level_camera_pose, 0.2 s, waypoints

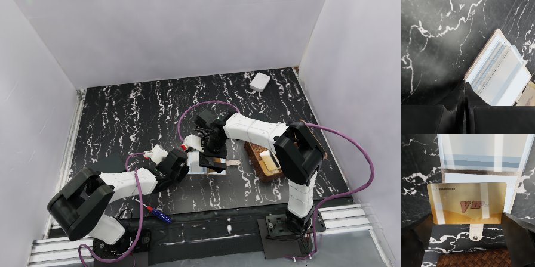R 43 833 404, -25 97 -8, -2 8 100, 85. L -81 873 389, 12 76 64, 61 -57 55, 0. Camera 891, -2 84 54, 100 2 0
R511708351475597492498508600085 L480718347512576564561443555000

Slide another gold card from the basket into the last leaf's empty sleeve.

R510706354474596497499503600081 L479720346510577563563446556000
